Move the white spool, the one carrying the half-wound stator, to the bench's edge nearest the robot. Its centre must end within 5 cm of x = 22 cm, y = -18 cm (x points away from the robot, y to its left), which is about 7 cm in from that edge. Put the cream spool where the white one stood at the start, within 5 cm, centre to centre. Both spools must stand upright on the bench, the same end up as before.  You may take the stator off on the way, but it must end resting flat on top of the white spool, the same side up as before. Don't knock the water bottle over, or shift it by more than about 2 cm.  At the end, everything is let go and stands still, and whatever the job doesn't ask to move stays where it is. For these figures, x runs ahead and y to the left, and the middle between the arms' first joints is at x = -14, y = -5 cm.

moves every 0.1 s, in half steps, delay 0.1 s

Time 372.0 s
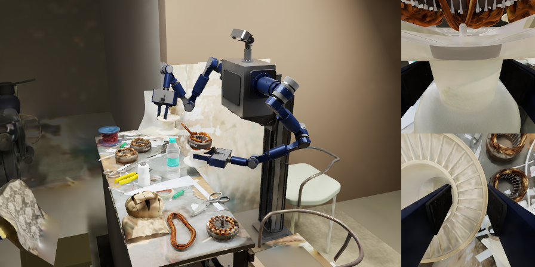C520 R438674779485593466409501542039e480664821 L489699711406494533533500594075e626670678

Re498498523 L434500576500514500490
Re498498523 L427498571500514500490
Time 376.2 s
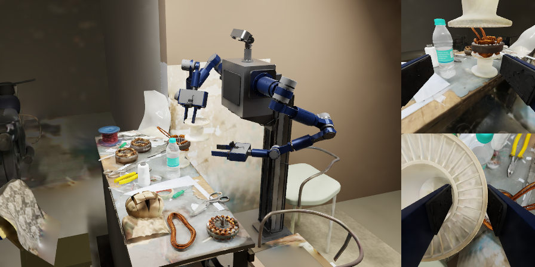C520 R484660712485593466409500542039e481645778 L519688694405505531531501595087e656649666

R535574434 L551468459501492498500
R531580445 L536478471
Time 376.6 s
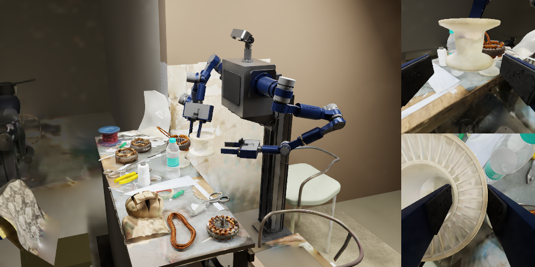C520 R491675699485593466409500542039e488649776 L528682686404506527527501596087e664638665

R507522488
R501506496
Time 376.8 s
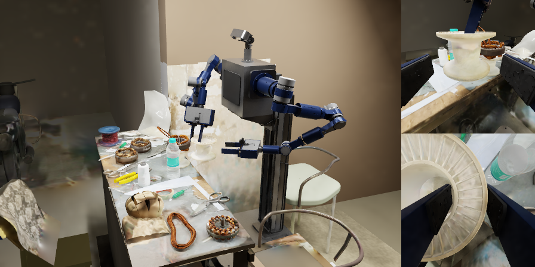C520 R492679696485593466409500542039e490651776 L529682685404506527527501596087e664638665

hold
hold
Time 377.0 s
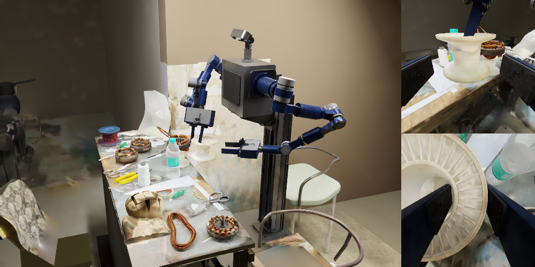C520 R492679696485593466409500542039e490651776 L529682685404506527527501596087e664638665

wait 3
L475504504500498500500
L452510508501498503500
L441508510
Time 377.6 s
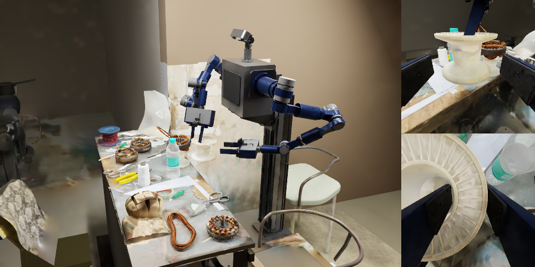C520 R492679696485593466409500542039e490651776 L524683686404505526526500597087e661642666

L436508513
L442506513
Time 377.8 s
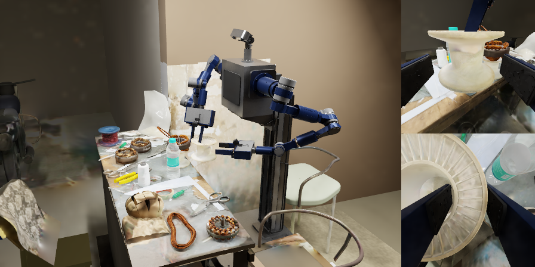C520 R492679696485593466409500542039e490651776 L518684688404505526526500597087e657648666

L447502512
L451502512
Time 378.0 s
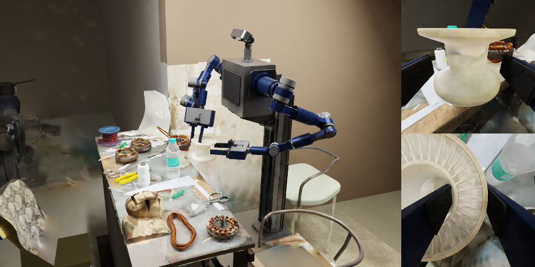C520 R492679696485593466409500542039e490651776 L512685689404505526526500597087e653652667

L451500512
L455500511
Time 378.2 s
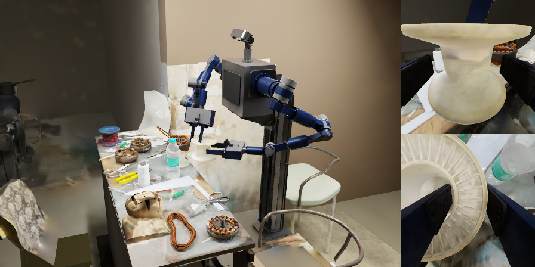C520 R492679696485593466409500542039e490651776 L507685691404505526526500597087e650656668

L458500510
L477500504500498500460
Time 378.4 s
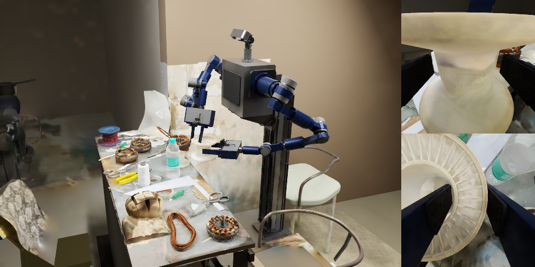C520 R492679696485593466409500542039e490651776 L503685692404505526526500597087e647659669

L494500500500498500460
L500500500500500500460
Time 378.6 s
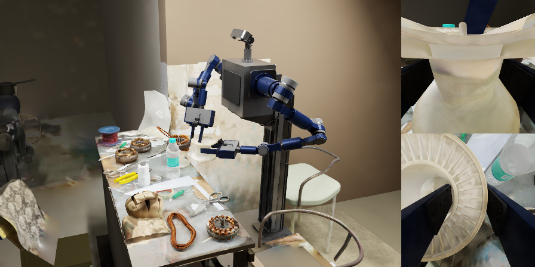C520 R492679696485593466409500542039e490651776 L502685692403505525525500597074e646660669

L500500500500500500460
L500500500500500500460
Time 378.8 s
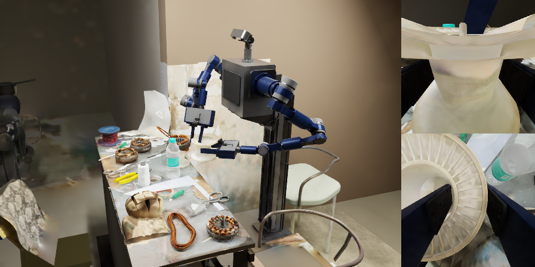C520 R492679696485593466409500542039e490651776 L502685692403505525525500597074e646660670

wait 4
R500500500499500502526
R500500500499500502526
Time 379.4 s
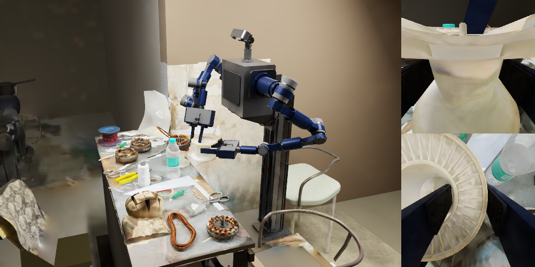C520 R492679696484593466409500542047e490651776 L502685692403505525525500597074e646660670

R500498500500498500518
hold
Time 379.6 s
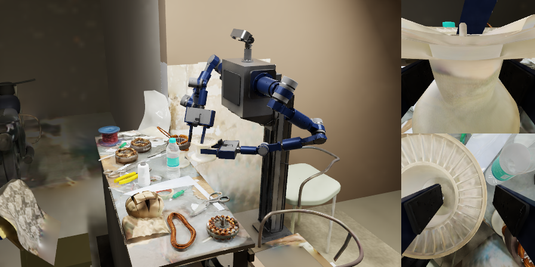C520 R492679696484593466409500542064e490651776 L502686692403506525525500597074e646660670

hold
hold
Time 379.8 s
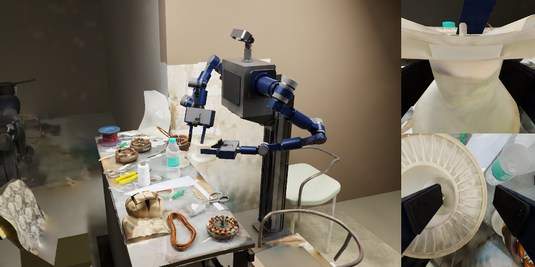C520 R492679696484593466409500542064e490651776 L502686692403506525525500597074e646660670

R507468511
R513436524
R514412533 L494502483500496500490
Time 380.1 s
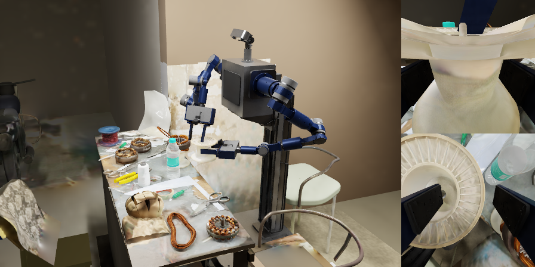C520 R493675698484593466409500542064e489649775 L502686692403506525525500597074e646660670

R514400539 L485504465500494500490
R492416557 L474508437502490501490
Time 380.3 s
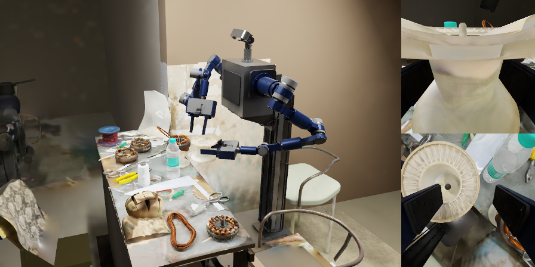C520 R495662703484593466409500542064e488645772 L500686689403506523523500597074e645661669

R469436574 L465512415500486500490
R446468585 L460512405500484500490
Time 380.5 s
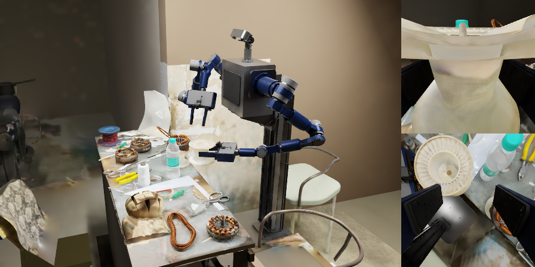C520 R492655711485593466409500542064e485642772 L497688680402506518518500598074e642663668

R433494584 L459512402500484500490
R427502589 L456512399499484502490
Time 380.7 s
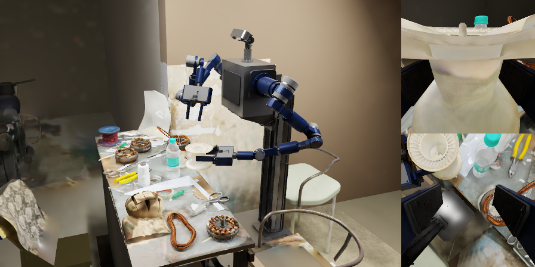C520 R485654719484592465409500541064e480643777 L493689669401506512512500599074e639666667

R429502589 L457512397499484502490
R429502589 L460514400500484500490
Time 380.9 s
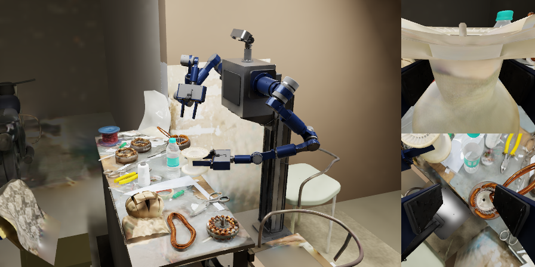C520 R479654726484592465409500541064e477644783 L489690661400505508508500600074e636668666

R427502590 L458514398500484500490
R427500589e452498602 L458518398500484500490
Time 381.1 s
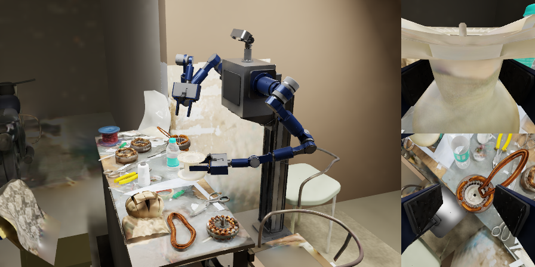C520 R469654738484592465409500541064e471646794 L484693647400506500500500600074e630671663

R429500589e453494611 L460522400500484500490
R430500587 L462528401499484502490
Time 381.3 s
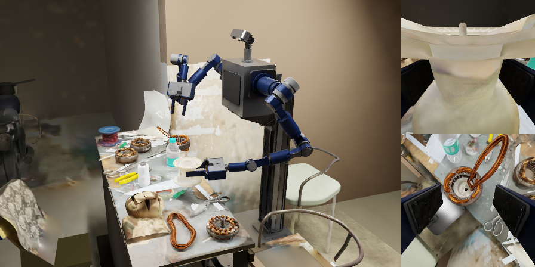C520 R462654748485593466409500541064e467646804 L480695636400506494494500600074e624674662

R434502582 L465532404499484502490
R449502564 L470542413500486500490
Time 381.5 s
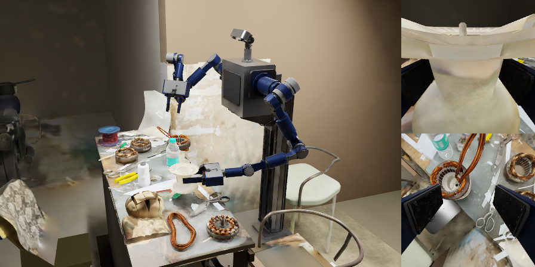C520 R455654757484593466409500541064e465645813 L476699626401506488488500599074e618677661

R465502545e489488571 L471548421500488500490
R484500522e490486552 L481552453500494500490
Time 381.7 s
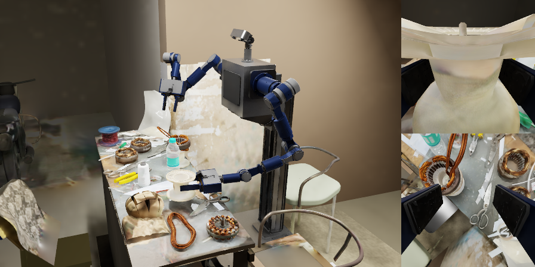C520 R451655761485593466409500541064e463645820 L473705617401506484484500599074e613678659

R495500509 L492556482
L498546495
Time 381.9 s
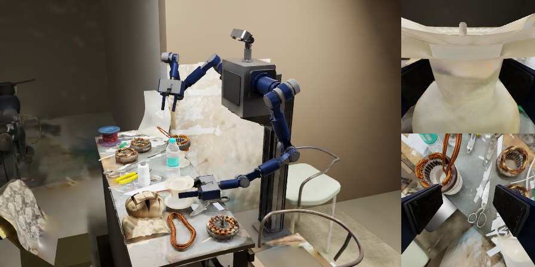C520 R450655762485593466409500542064e463644823 L472711615402506484484500599074e609679658

L499534497
L498514499
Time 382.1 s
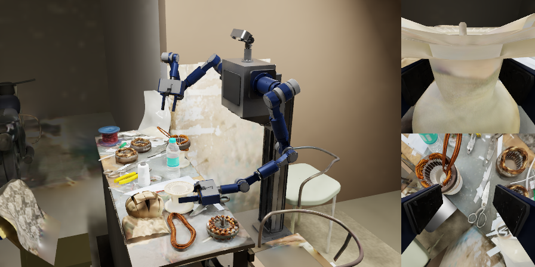C520 R450655763484593466409500542064e463644824 L472714615401505484484500599074e607679658

Re498494512
Re498494512
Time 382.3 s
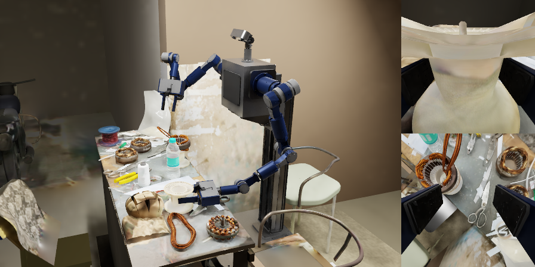C520 R450655762485593466409500542064e463643824 L472714615401505484484499599074e607680658

hold
hold
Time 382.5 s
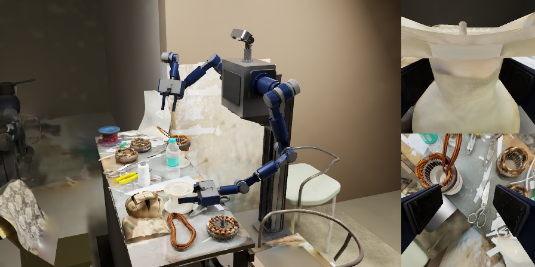C520 R450655762484593466409500542064e462643825 L472714615401505484484499599074e607680658

hold
L500502500500500500514
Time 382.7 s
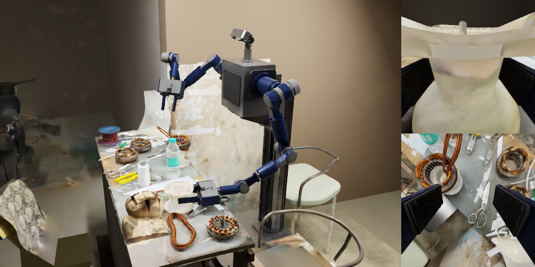C520 R450655762484593466409500542064e462643825 L472714615401505484484499599074e607680658

L500502500500498500513
L500500500500498500508
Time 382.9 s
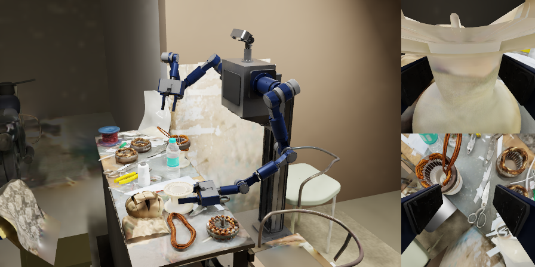C520 R450655763484593466409500542064e462643825 L472715615402505483483500599088e606680658

hold
hold
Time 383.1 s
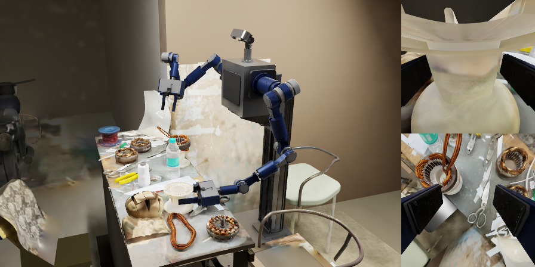C520 R450655763484593466409500541064e462643825 L472715615402505483483500599087e607679659

hold
L522500504
L542498507
L564498512
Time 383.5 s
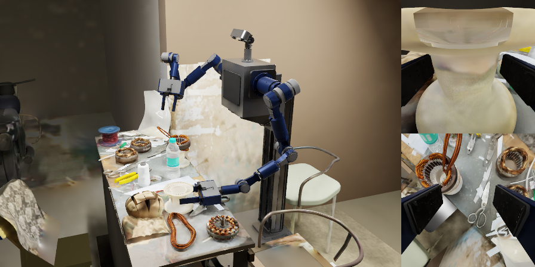C520 R450655763484593466409500541064e462643825 L476714616402505483483500598087e610679660

L580498514
L590492516
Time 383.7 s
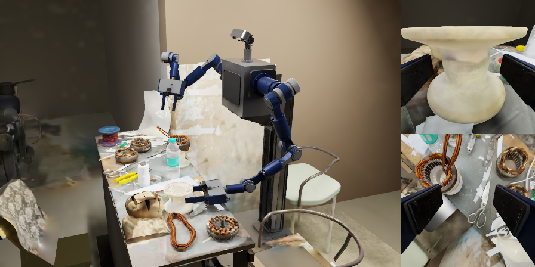C520 R450655763484593466409500541064e462643825 L484714617402505483483500598087e617676662

L589482518
L577470515
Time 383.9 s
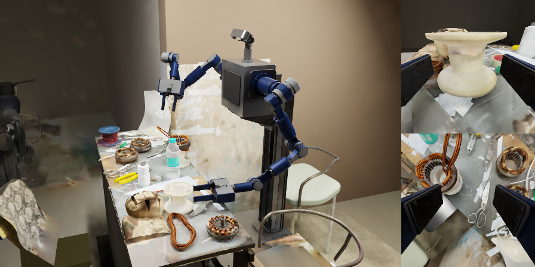C520 R450655763484593466409500542064e462643825 L494711619402505483483500598087e625673664

L568462512
L550470510
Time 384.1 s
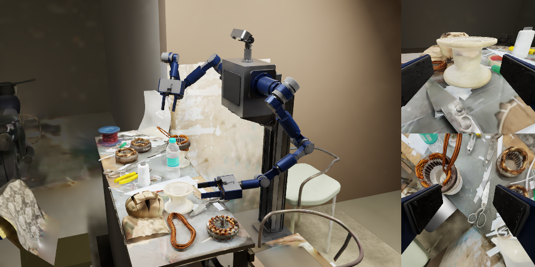C520 R450655763484593466409500542064e462643825 L499708620402505482482500598087e630670665

L534480506
L516488502
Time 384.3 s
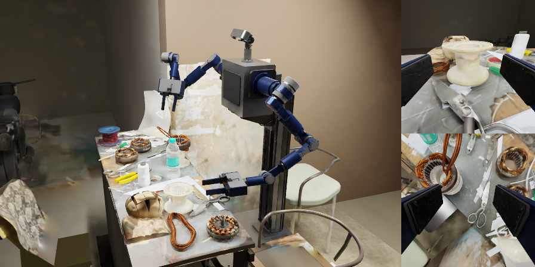C520 R450655763484593466409500542064e462643825 L504704620402505482482500598087e635667667

L506500502
hold
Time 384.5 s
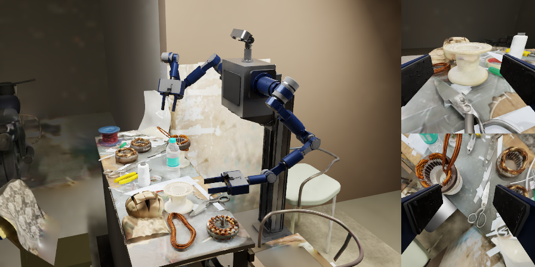C520 R450655763484593466409500542064e462643825 L505704621402505482482500598087e637666667

hold
hold
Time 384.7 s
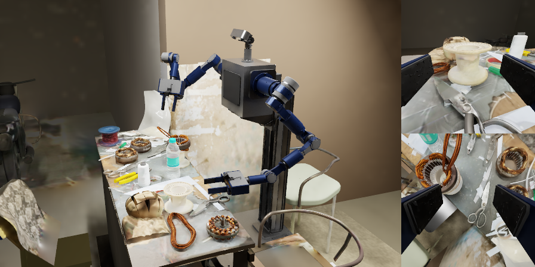C520 R450655763484593466409500542064e462643825 L505704621402505482482500598087e637666667

hold
hold
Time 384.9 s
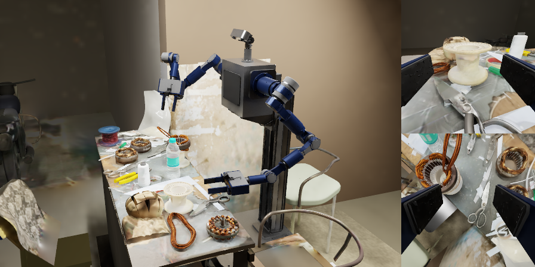C520 R450655763484593466409500542064e462643825 L505704621402505482482500598087e637666667

hold
hold
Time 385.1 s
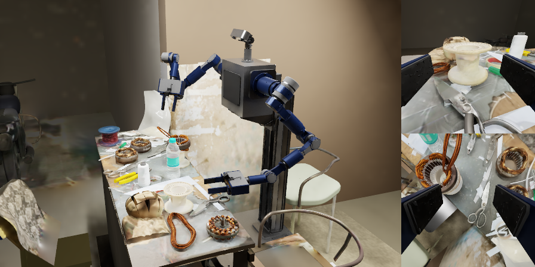C520 R450655763484593466409500542064e462643825 L505704621402505482482500598087e637666667

hold
hold
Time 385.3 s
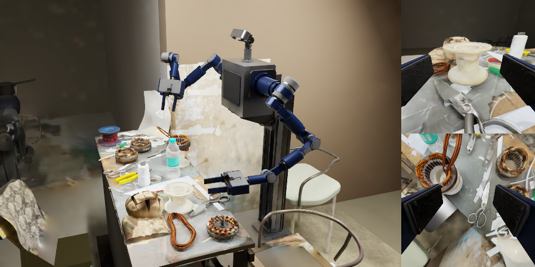C520 R450655763484593466409500542064e462643825 L505704621402505482482500598087e637666667

hold
hold
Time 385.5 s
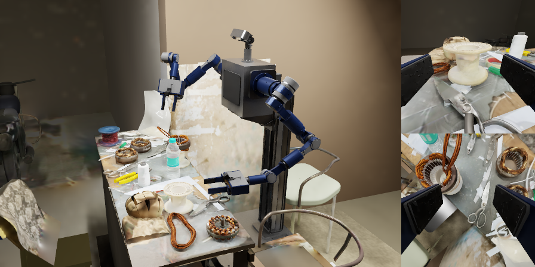C520 R450655763484593466409500542064e462643825 L505704621402505483482500598087e637666667

hold
hold
